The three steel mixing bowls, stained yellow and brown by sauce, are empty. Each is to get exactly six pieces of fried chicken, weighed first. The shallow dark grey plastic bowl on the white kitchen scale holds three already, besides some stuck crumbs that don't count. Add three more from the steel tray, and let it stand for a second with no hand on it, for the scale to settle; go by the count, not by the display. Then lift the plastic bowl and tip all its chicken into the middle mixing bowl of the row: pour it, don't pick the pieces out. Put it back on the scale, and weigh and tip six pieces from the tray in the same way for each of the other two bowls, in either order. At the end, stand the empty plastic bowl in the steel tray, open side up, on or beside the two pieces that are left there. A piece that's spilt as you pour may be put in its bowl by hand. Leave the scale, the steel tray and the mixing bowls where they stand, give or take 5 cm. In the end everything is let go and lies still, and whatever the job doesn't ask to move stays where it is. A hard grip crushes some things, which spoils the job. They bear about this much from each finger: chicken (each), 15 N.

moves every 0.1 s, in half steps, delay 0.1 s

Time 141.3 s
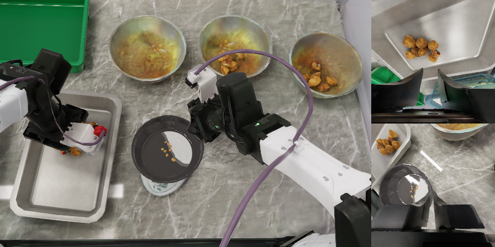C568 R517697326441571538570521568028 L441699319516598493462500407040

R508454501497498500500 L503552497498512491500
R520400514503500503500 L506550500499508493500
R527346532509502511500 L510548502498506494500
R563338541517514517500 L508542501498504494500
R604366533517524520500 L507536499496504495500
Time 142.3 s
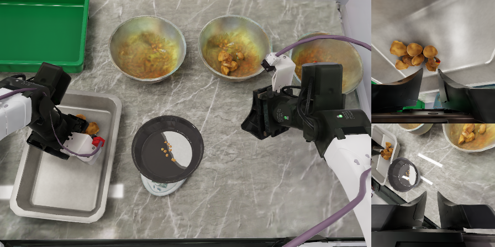C568 R552677324450572547585531543029 L440710318518598492459500409040

R559472513511510507500 L506522492495502497500
R529472515514502504500 L506518492495502497495
R513474518514498504500 L506516492495502497495
R505472522515498503500 L505514493495502497495
R502472524517498501500 L506514495495502497495
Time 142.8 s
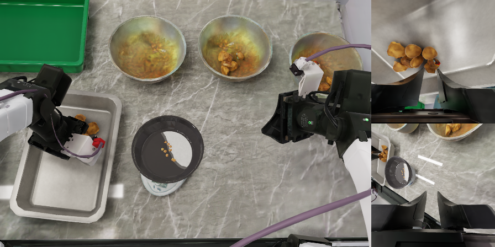C568 R558677322451573548587533537029 L440711318518598492459500409036

R504470526517498501500 L506512495495502497495
R504470526517498501500 L506512495495502497495
R504472526517498501500 L506512495495502497495
R504472526517500501500 L506512495496502495495
R503474521514500501500 L506512495496502495495
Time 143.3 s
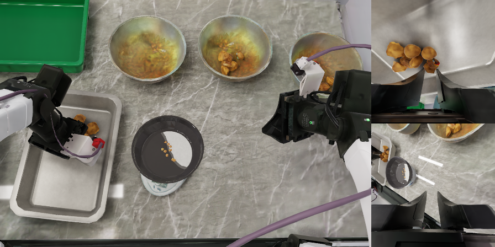C568 R559676323450571550586533539029 L439711317518598491459499409031

R501480517510500499500 L505498488492502496508
R502486512506500500500 L503486482490502498500
R501496504 L503464482490502498500
R502504499 L503442485490502498500
R500506497 L505424496496502498500
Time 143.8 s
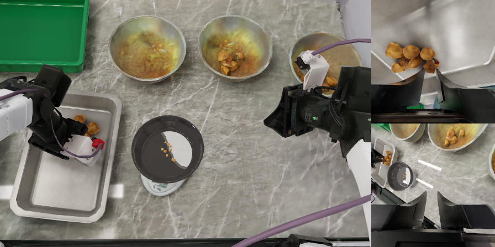C568 R559673326450568554586531541029 L440710315518598488458496409031

R500506497 L508412512505502496500
R500506497 L505428509506500498500
R500506497 L503444503506500498500
R500506497 L500460497
R500506497 L500466500
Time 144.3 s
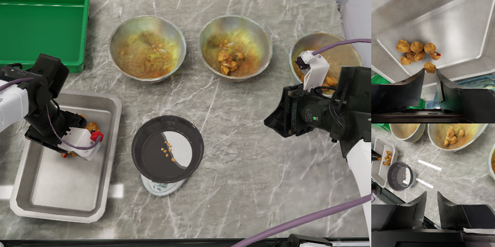C568 R559673326450568554586531541029 L440703317519597488458497409031

R500506497 L501466502
R500506497 L501466504506500498500
R500506497 L502470506507500499500
R500506497 L501478504
R500506497 L501492502
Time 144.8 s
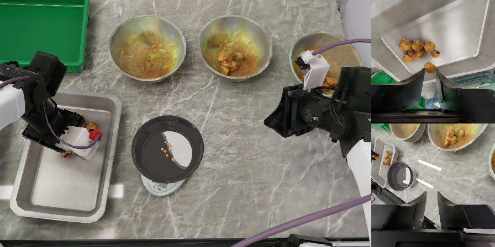C568 R559673326450568554586531541029 L440699317520598490458499409031

R500506497
R500506497
R500506497
R500504497
R500504497
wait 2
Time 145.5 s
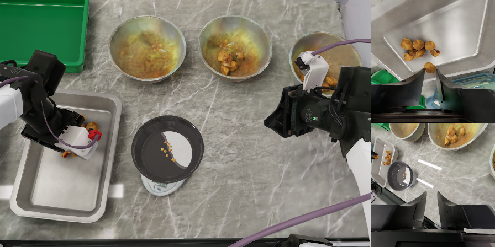C568 R559673325450568553586532541029 L440698317520598490458499409031

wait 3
L512482492496492501500
L527464482491484502500
L571434479493466501500
L606414473494450500500
L640418470496424495500
L656428470496404493500
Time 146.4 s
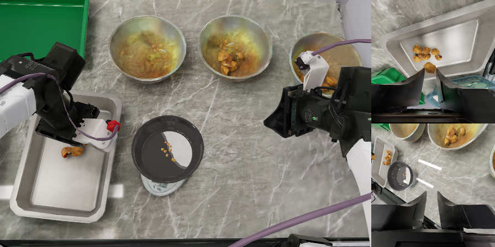C568 R559673325450568553586532540029 L456687317522597495471502404031

L662454468497386490500
L665474475497376490500
L665502484498380488500
L666518495503388485500
L634550504507416486500
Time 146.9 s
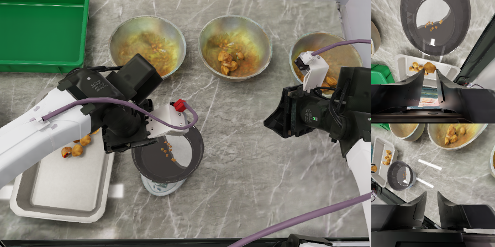C568 R559674325450568553586532540029 L485681309525597506521500402031

L604574508508440488500
L563584515508464491500
L533590514506478495500
L511578509504488499500
L504562505503494500500
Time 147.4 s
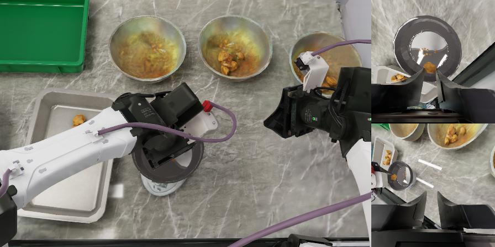C568 R559674325450568553586532540029 L500695307524596513547500412031

L505538506
L505524509
L504518507
L501518504
L500518503
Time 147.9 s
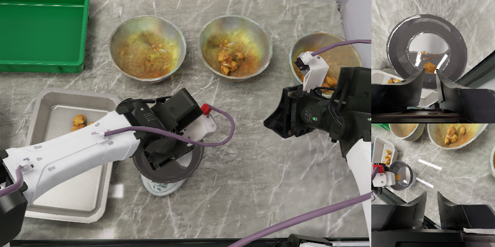C568 R559674325450568553586532540029 L501697308525596514548500412031

L498518504
L497516503
L498512501
L500504503
L501500502
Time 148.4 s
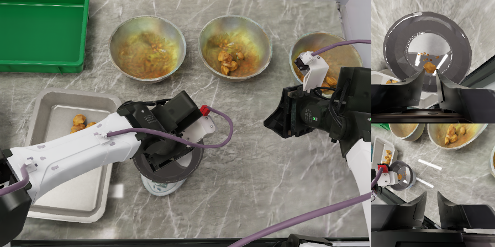C568 R559674325450568553586532540029 L500700308524596514549501413031

hold
hold
hold
hold
L491476492497500505514
L481454484492502509513
